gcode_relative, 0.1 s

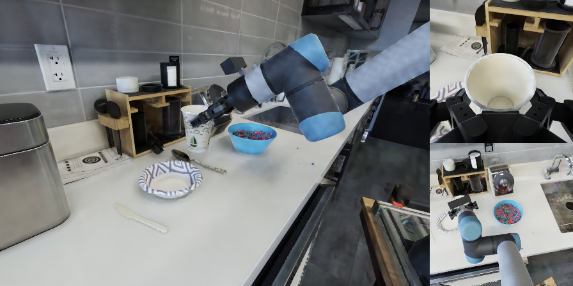R 601 11 311, 81 1 -59, 2 -100 1, 79. Camera 363 477 476, 36 -84 -41, -91 -41 5

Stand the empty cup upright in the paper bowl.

G91 G1 X2.9 Y24.7 Z-6.7 A0.1 B-0.2 C1.1 S78.6
